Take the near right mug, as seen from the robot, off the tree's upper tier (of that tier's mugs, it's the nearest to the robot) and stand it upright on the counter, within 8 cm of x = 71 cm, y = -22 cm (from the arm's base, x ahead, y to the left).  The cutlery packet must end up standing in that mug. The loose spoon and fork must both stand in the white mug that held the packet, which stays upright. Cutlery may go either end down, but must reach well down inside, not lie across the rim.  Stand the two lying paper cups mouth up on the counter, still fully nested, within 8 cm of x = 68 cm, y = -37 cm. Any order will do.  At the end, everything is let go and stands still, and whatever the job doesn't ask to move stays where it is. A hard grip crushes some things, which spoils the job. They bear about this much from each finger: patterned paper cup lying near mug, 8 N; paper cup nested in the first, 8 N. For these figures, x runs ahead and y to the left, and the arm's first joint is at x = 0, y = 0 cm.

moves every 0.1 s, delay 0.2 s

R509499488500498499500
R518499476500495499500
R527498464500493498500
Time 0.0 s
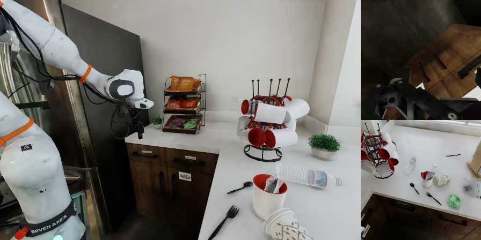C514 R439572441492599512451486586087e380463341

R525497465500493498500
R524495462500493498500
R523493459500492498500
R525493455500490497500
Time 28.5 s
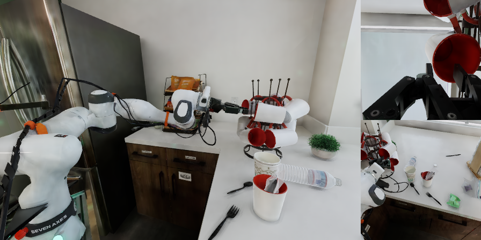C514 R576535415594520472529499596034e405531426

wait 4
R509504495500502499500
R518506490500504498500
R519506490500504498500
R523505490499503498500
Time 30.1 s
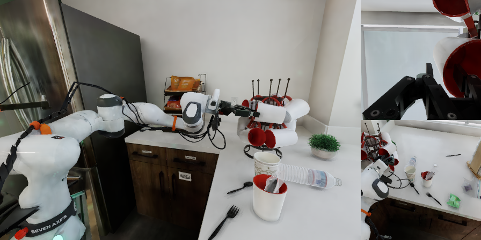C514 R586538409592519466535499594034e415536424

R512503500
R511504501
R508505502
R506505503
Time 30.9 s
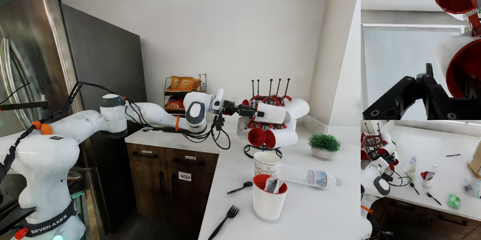C514 R589537408592518466535499594034e419536423

R503503503501498500465
R502502502501498500465
R501500501501499500468
R500499501501499500478
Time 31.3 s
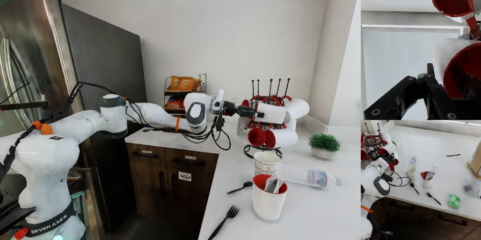C514 R590539408593518467534499594021e419536423

R500498501501499500488
R499498503500499500495
R499498503500499500495
R499498503500499500495
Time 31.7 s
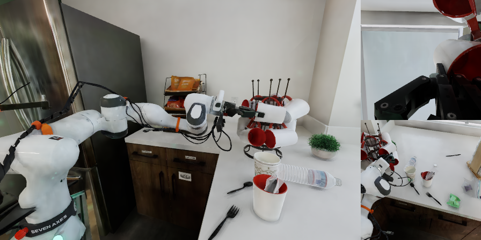C514 R590539408593519467534499594005e419536423

R499498503
R499498503
R499498503
R499498503
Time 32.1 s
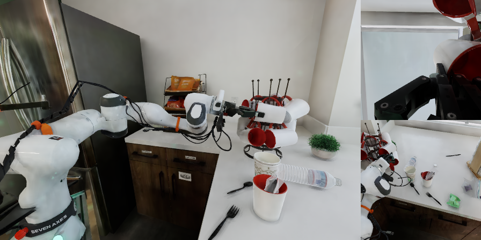C514 R590539408592519467534499594005e419535423

R499498503
R499498503
R499498503
R499498503
R499498503
R499498503
R499498503
R499498503
R499493501496499501495
R498487499493498503495
R498481498489498505495
R497476496486498506495
R497470495484497507495
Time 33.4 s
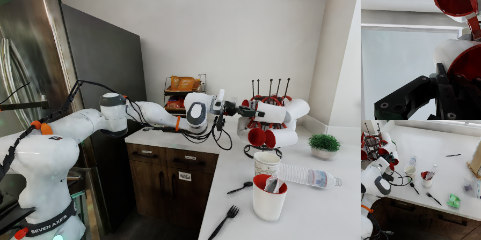C514 R590538407593519467533503594005e419534422

R497466495482497508495
R497461496480497509495
R497458498479497509495
R498454499479497509495
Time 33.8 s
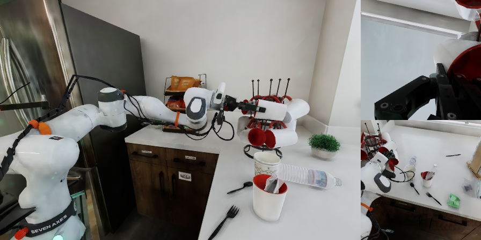C514 R590531405592521467529522593005e419526421

R499452500479497509495
R500454495479499510495
R500456490480500510495
R500455491483501508495
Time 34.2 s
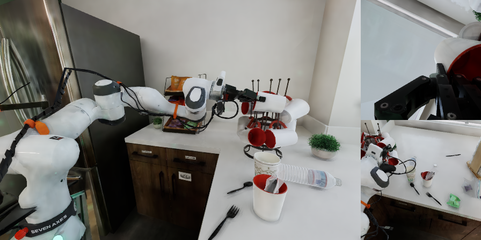C514 R589521407593521468521541589005e418519419

R499457490487502507495
R499459489491503505495
R498461488495504504495
R496464484497505503495
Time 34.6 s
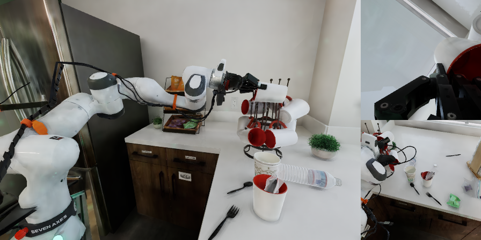C514 R589506407593521469515556582005e418510416

R495467480497505503495
R488478468498505504495e491480492
R482488457499505505495e484477492
R482496461499505505495
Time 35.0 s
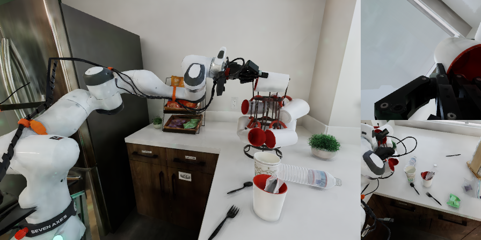C514 R589496405593520469515557581005e417505413

R473508463502505510495
R466515468504505514495
R459524472507505520495
R454529473510505525495
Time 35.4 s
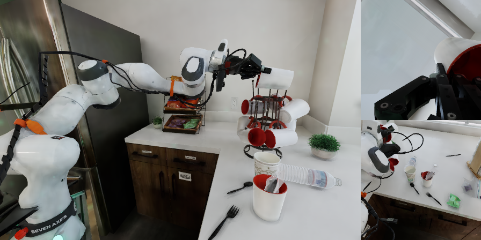C514 R585495397591526468513556582005e414498410

R453533475512505528495
R454536476512504529495
R458541479512504529495
R462545482512504529495
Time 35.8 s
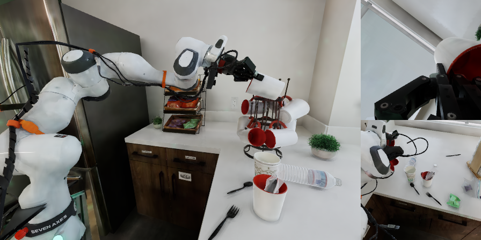C514 R575503393581549469503550587005e407488404

R467548486512504528495e500474469
R472550490512504527495e508479471
R479540494509503521495
R484538496508504520495
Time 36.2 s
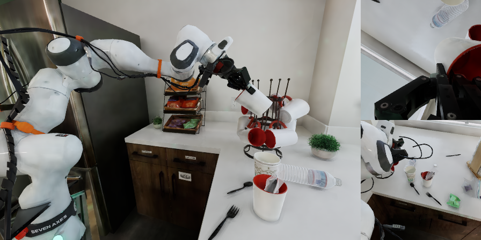C514 R567514390567570475493540591005e406481397

R487539496508504520495
R489538496507505519495
R490541496507505520495
R489545497508505521495
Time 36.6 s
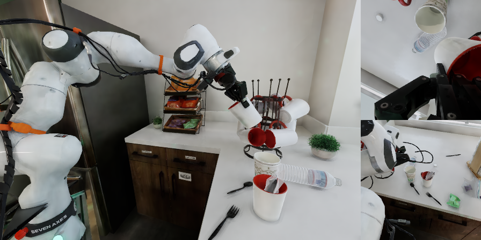C514 R563528391552584483486528595005e411477390

R489544498508505520495
R489547498508505521495
R488551498508505522495
R488550498507505521495
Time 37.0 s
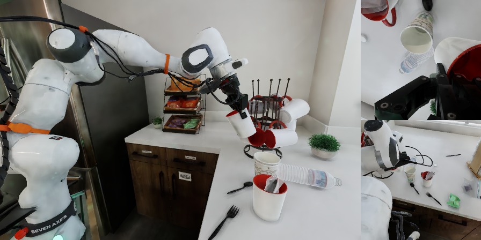C514 R562538392539591489483519597005e417478387

R488553496506506522495
R489557495506506523495e540524502
R490556494504506521495e539526504
R492559492503506520495
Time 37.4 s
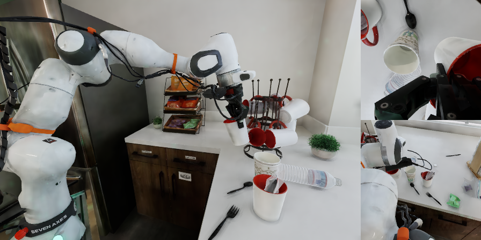C514 R560550395522598500480505598005e425480385

R493559491501506519495
R492557491500506518495
R493550489499505515495
R493547489498505514495
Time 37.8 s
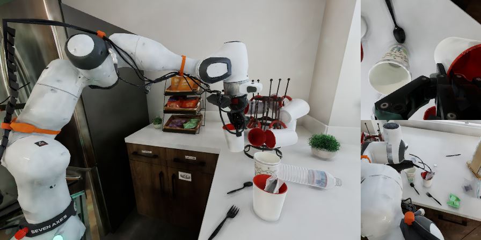C514 R559558396511599505481497598005e432483383

R492544488498505513495
R491542488499506513495
R491540487498506512495
R491539486498505512495
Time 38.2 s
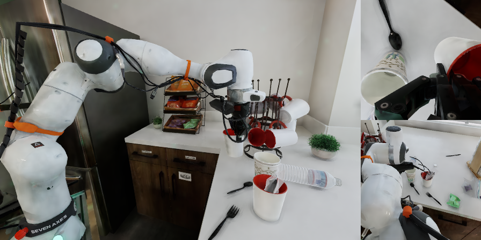C514 R560565397506600507481494598005e436486384

R490539486498505512495
R490539487498505512495
R490539487498505512495
R490536486498505511495
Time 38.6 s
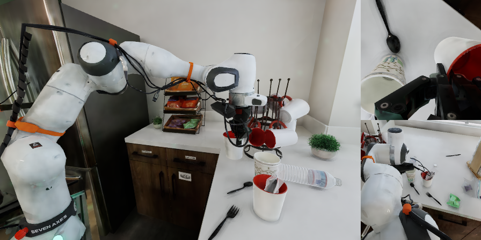C514 R560568397504600508481493598005e438488384

R490534486498506510495
R489531486497506510495
R489530486497506510495
R489529486497505510495
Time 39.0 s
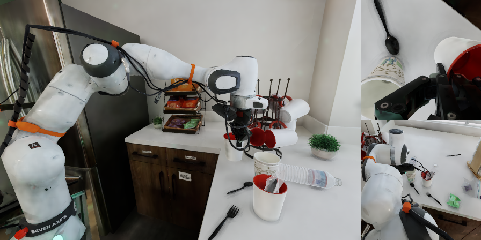C514 R560570397502600508481492598005e439489384

R489530486497505510495
R490528487497505509495
R492524490497504507495
R494517494497503505495
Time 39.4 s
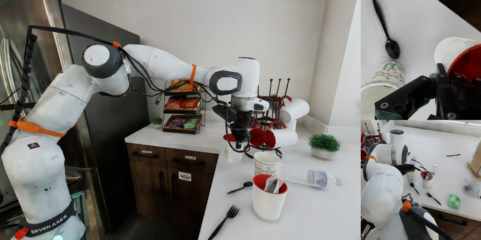C514 R559573395498600509483491598005e441491384

R496509498497502502495
R498502500
R498498501
R498496501
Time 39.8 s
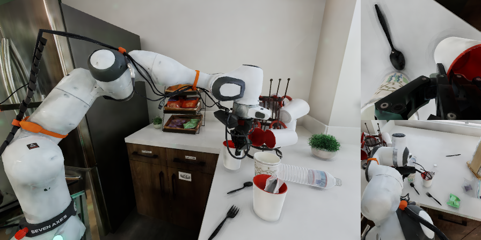C514 R558578393494600506486493599005e443494386

R498497500
R498498500
R497499500
R497500500
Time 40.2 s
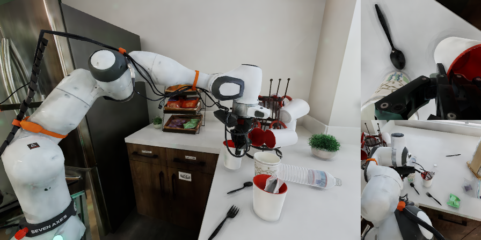C514 R558577393495600505486494599005e442494386

R497500500
R497500500
R497500500
R497500500
R497500500
R498500500
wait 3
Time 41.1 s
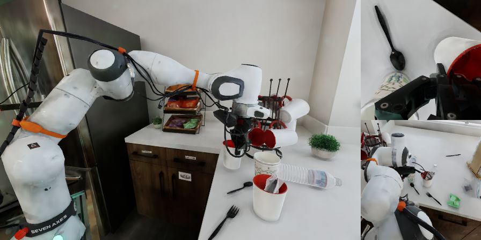C514 R557577393494600506486493599005e442493386

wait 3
R502507500
R502511500
R503514500
R504515499
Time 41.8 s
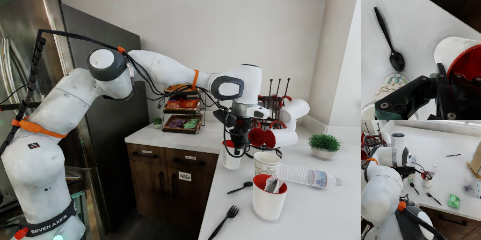C514 R557578394494600506487493599005e442493386

R505515499
R506515498
R506512498
R507512498
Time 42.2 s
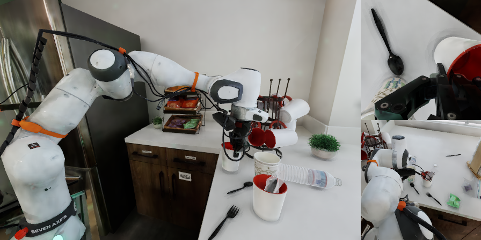C514 R556581394493600506487493599005e442493386

R507513498
R508512498
R508511498
R508509498
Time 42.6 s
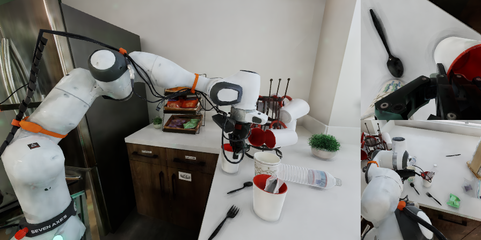C514 R556583394493600506487493599005e442493387

R509507498
R509507498
R509507498499499498517
R508506499499499499517
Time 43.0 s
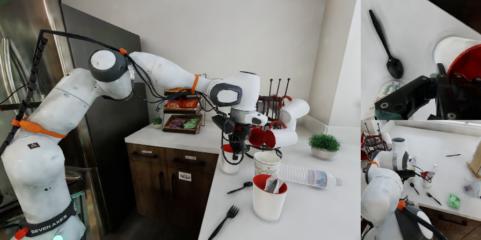C514 R556583394493600506487493599005e442494387

R506505499500499499516
R505504498499500500507
R504503498
R503502499
